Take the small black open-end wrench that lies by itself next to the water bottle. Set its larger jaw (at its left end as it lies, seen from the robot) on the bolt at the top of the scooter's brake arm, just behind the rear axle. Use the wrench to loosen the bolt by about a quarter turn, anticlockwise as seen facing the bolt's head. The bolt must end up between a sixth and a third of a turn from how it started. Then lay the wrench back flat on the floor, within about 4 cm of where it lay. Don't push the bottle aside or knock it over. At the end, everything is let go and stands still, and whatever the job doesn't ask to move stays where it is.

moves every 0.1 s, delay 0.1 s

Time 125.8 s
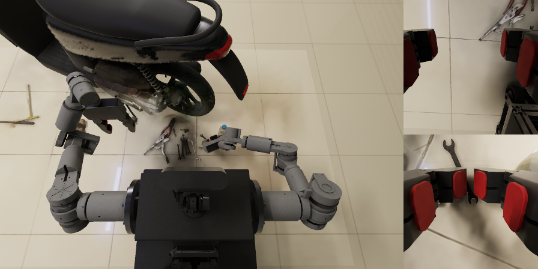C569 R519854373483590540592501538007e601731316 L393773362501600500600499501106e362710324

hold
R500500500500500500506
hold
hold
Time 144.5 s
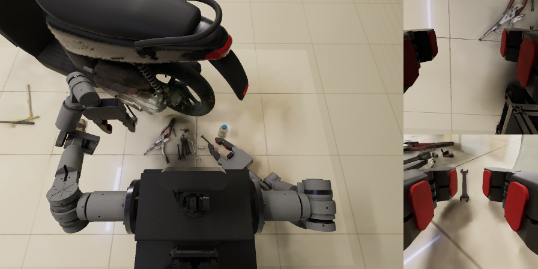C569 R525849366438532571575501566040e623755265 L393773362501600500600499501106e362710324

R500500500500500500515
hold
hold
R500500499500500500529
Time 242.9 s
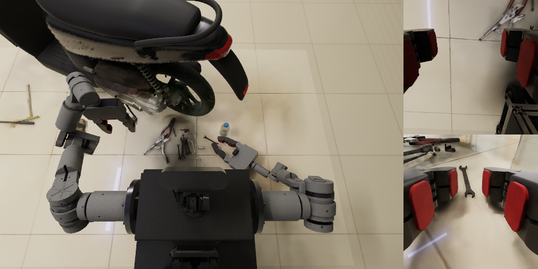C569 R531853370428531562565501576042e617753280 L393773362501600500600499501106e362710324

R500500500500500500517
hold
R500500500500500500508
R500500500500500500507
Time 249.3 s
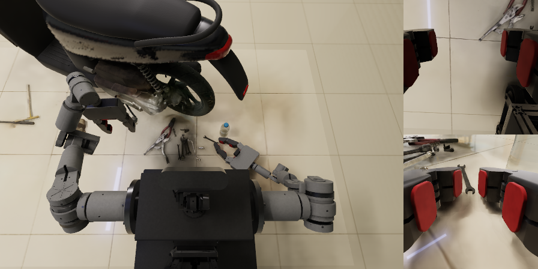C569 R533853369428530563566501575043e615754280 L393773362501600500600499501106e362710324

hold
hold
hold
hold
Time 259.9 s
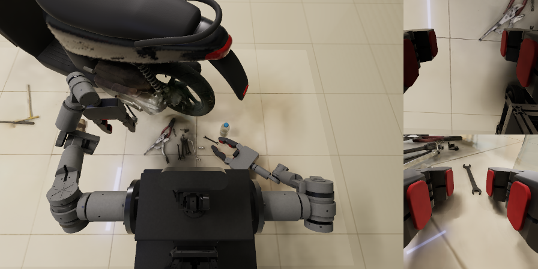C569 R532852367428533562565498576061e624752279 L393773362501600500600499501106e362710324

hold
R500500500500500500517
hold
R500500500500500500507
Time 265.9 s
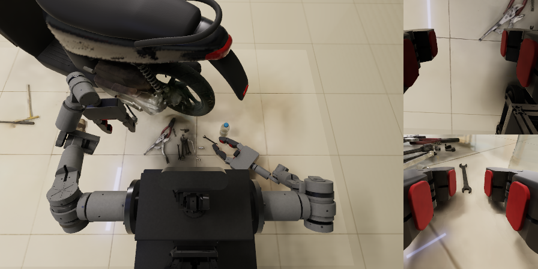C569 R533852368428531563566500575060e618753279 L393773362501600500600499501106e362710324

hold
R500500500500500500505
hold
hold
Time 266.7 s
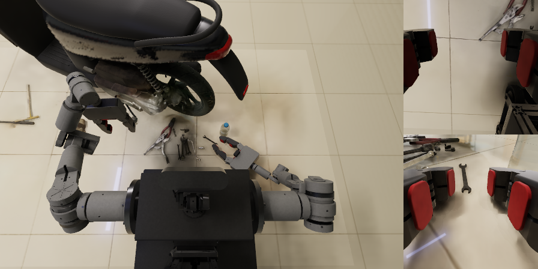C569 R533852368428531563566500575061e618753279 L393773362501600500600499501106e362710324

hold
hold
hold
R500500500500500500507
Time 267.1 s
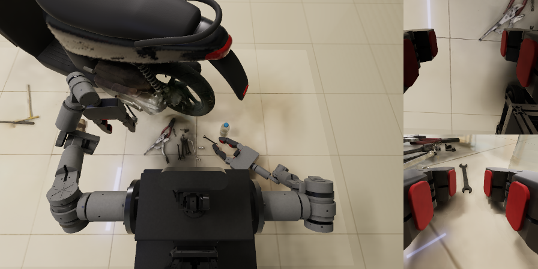C569 R533852368428531563566500575059e618753279 L393773362501600500600499501106e362710324

hold
hold
hold
hold
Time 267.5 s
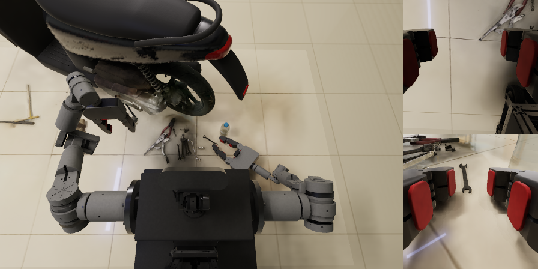C569 R533852368428531563566500575058e618753279 L393773362501600500600499501106e362710324

R500500500500500500509
hold
hold
hold
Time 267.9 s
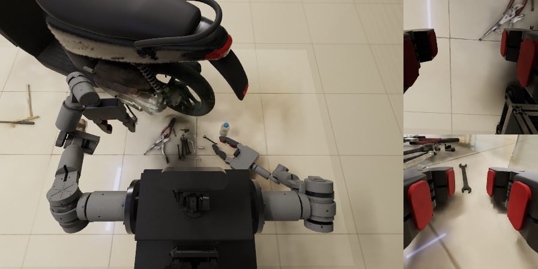C569 R533852368428531563566500575062e618753279 L393773362501600500600499501106e362710324

hold
R499499500500500500496
R499499499500500500486
R498499499500500500507
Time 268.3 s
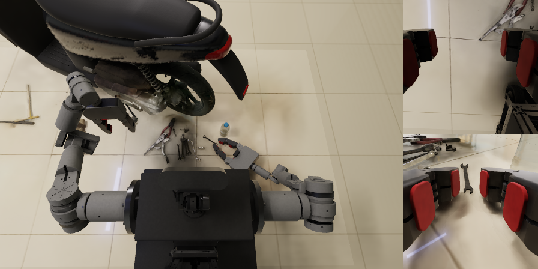C569 R532852367428531562566500575045e618753279 L393773362501600500600499501106e362710324

R498499499500500500506
R498498500
R498499500500500500512
hold
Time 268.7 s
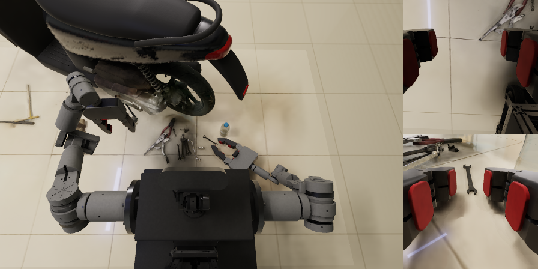C569 R531852367428531562565500576053e619753279 L393773362501600500600499501106e362710324

hold
R500500500500500500515
hold
R500500500500500500505
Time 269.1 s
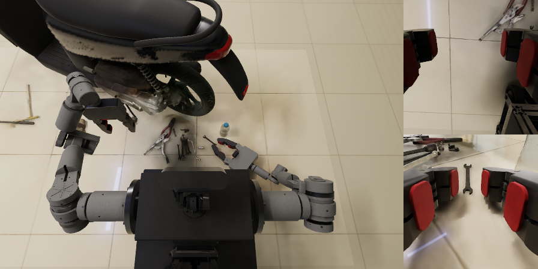C569 R531852366428531562565500576044e619753279 L393773362501600500600499501106e362710324

R500500500500500500512
hold
R500500500500500500509
R500500500500500500506
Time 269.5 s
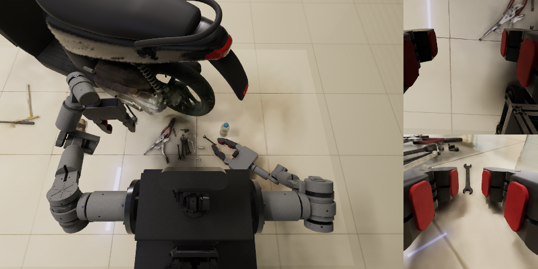C569 R531853366428531562565500576051e619753279 L393773362501600500600499501106e362710324

hold
R500500500500500500513
hold
hold
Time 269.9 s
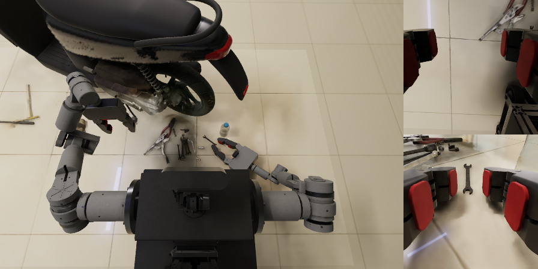C569 R531853366428531562565500576041e619753279 L393773362501600500600499501106e362710324

R500500500500500500514
hold
hold
R500500500500500500515
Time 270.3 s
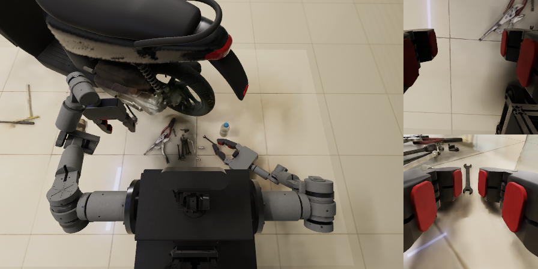C569 R531852366428531562565500576045e619753279 L393773362501600500600499501106e362710324

hold
R500500500500500500508
R500500500500500500506
hold
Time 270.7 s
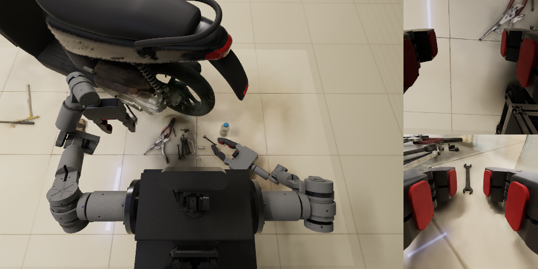C569 R531852366428531562565500576044e619753279 L393773362501600500600499501106e362710324

R500500500500500500513
hold
hold
R500500500500500500513
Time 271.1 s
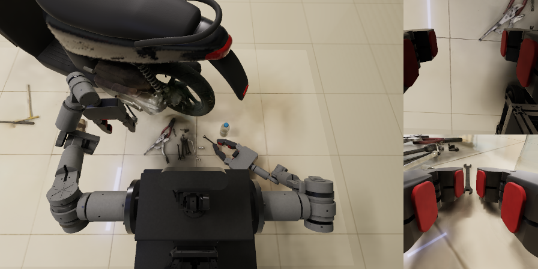C569 R531852366428531562565500576042e619753279 L393773362501600500600499501106e362710324

hold
R500501500
R500501500500500500517
hold
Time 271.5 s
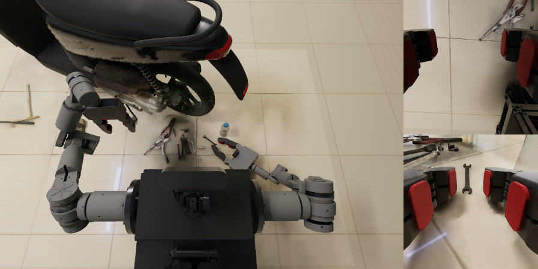C569 R531853367428531562565500576047e619753279 L393773362501600500600499501106e362710324

R500501500500500500508
hold
R500501500
R500502500500500500513
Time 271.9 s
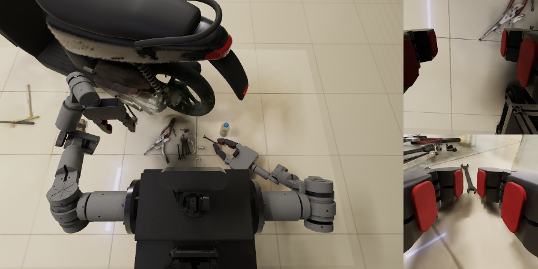C569 R532852367428531563566500575043e619753279 L393773362501600500600499501106e362710324

hold
hold
R499502499
R500502500
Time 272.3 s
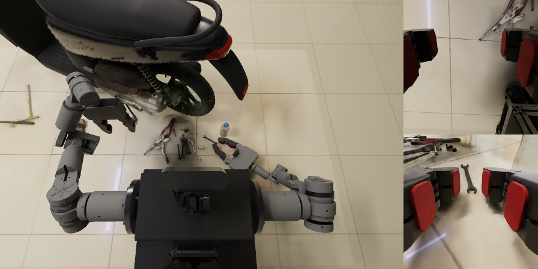C569 R532853368428531563566500575047e618754279 L393773362501600500600499501106e362710324

R500502499500500499505
R501502500
R501503500500500499507
R500502500e491502500
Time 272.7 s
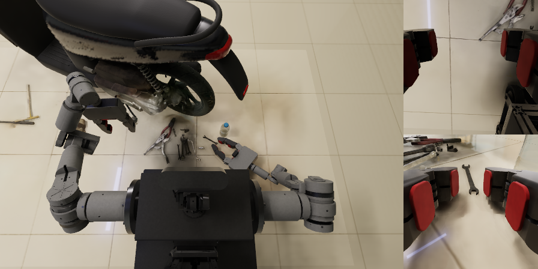C569 R530853367428531563566500575047e617754279 L393773362501600500600499501106e362710324

R501502500500500500505e491502500
R500503499e491502501
R500502500
R500500500
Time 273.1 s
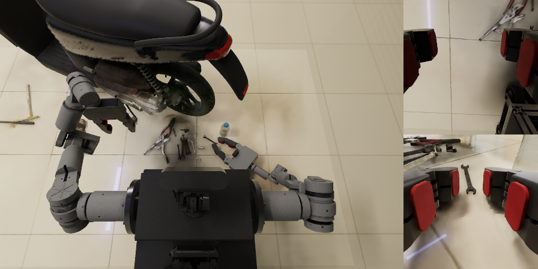C569 R531853368428530563566500575048e616754279 L393773362501600500600499501106e362710324

R500500500500500500500
R500498501500500500511
R500498501
R500500500500500500509e498501500
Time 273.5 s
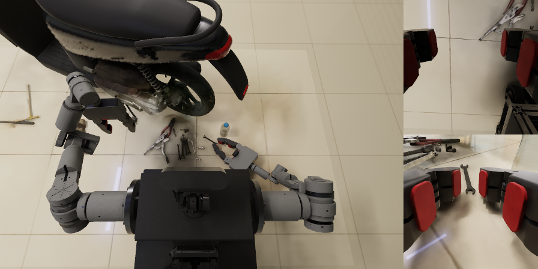C569 R531853367428530563566501575044e617754279 L393773362501600500600499501106e362710324

Re495502499
hold
R500500500500500500514
hold
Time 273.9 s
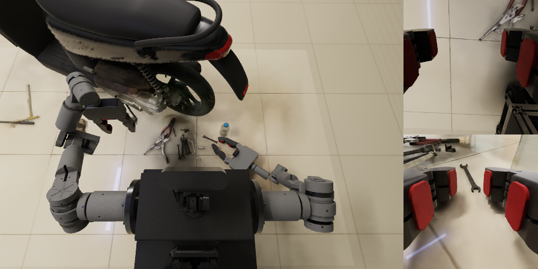C569 R531853368429531563566500575051e617754279 L393773362501600500600499501106e362710324

hold
R500500500500500500516
hold
R500500500500500500508
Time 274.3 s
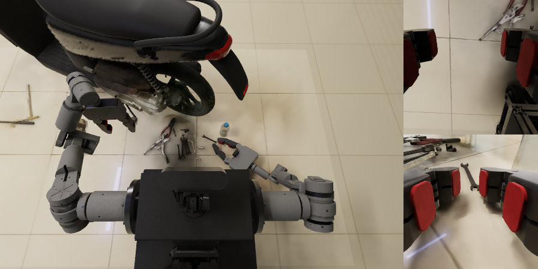C569 R531853368428531563566500575046e617754279 L393773362501600500600499501106e362710324

hold
hold
R500500500500500500514
hold
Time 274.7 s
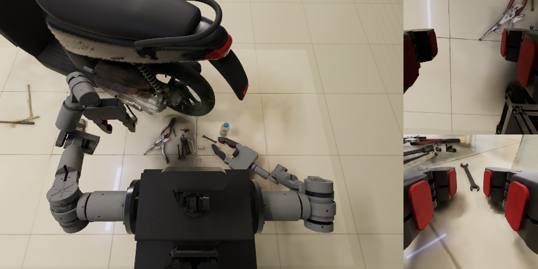C569 R531853368428531563566500575053e617754279 L393773362501600500600499501106e362710324

hold
R500500500500500500514
hold
R500500500500500500505
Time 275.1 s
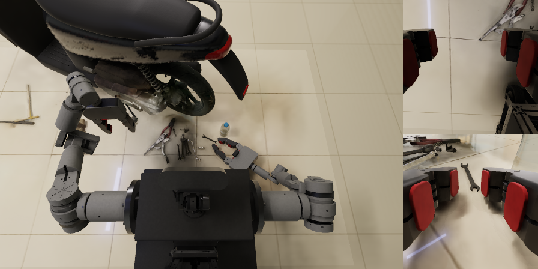C569 R531853368428531563566500575044e617754279 L393773362501600500600499501106e362710324

R500500500500500500512
hold
R500500500500500500512
hold
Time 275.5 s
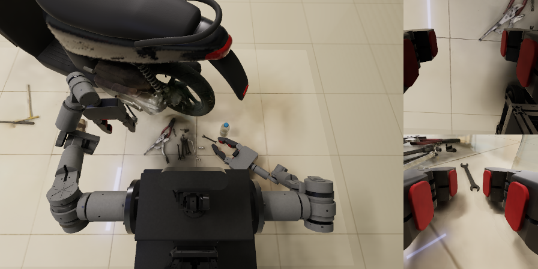C569 R531853368428531563566500575052e617754279 L393773362501600500600499501106e362710324

hold
R500500500500500500514
hold
hold
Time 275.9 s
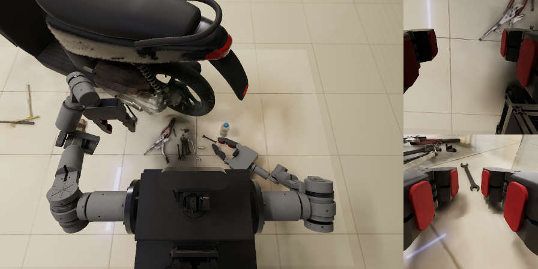C569 R531853368428531563566500575044e617754279 L393773362501600500600499501106e362710324

R500500500500500500512
hold
R500500500500500501508
R500500500500500500506
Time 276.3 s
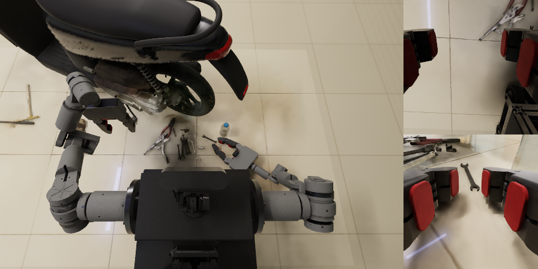C569 R532852368429530563566500575050e617754279 L393773362501600500600499501106e362710324

R498499499e502499500
R501500500500500500513
hold
hold
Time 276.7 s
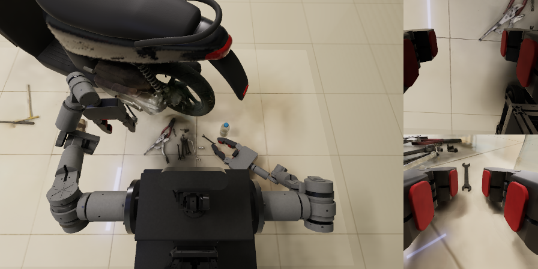C569 R531853368428530563566500575043e617754279 L393773362501600500600499501106e362710324

R500500499500500500514
hold
R500500500500500500509
R500500500500500500506
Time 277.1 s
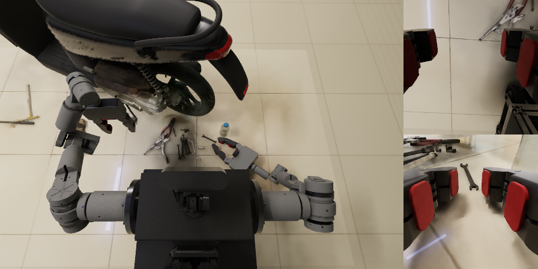C569 R531852368428530563566500575051e617754279 L393773362501600500600499501106e362710324

hold
R500500500500500500513
hold
hold
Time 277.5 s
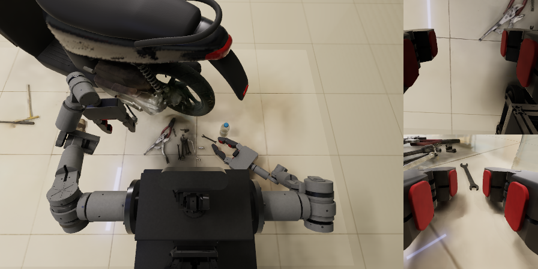C569 R531852368428530563566500575040e617754279 L393773362501600500600499501106e362710324

R500500500500500500515
hold
R499501500
R499501500500499499513
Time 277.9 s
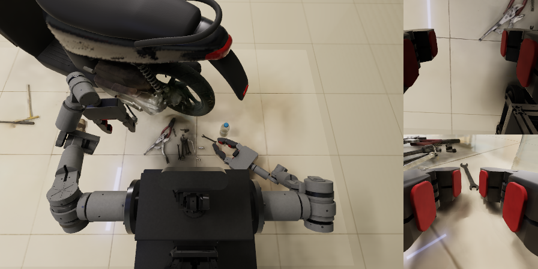C569 R531852368428530563566500575047e617754279 L393773362501600500600499501106e362710324

hold
R501501500500499499508
R500501501
hold
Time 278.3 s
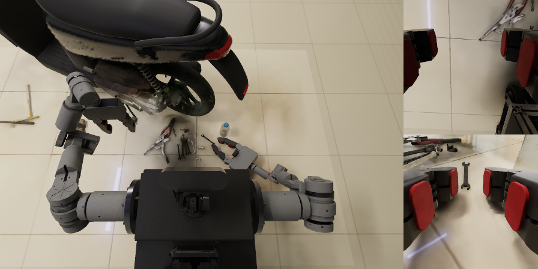C569 R531853368428531562565500576041e617754279 L393773362501600500600499501106e362710324

R499501500500499500516
hold
R499500500500500500509
hold
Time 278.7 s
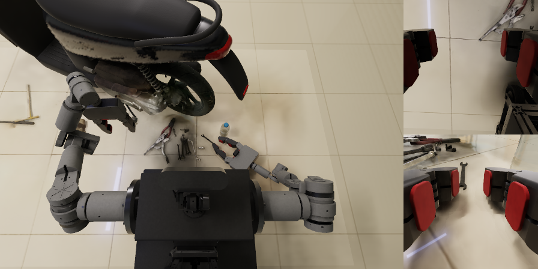C569 R531853368428531562565500576047e616754280 L393773362501600500600499501106e362710324

R500501500500500499505
R500501500500499500505
hold
R500501500500500500512e499500501
